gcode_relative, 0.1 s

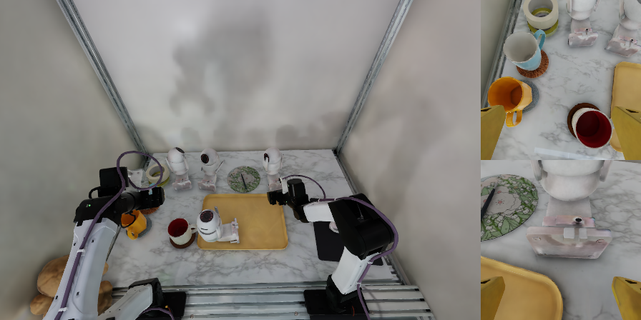R 426 -179 58, 78 21 -58, 26 -97 -1, 93. L 277 346 255, 64 9 -77, 14 -99 1, 92. Camera -116 -2 841, 69 1 -72, -1 -100 -2

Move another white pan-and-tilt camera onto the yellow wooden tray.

T1 G91 G1 X0.3 Y0.2 Z0.2 A0.0 B-0.2 C0.0 S93.0
T2 G91 G1 X0.0 Y0.0 Z0.0 A0.0 B0.0 C0.0 S93.0
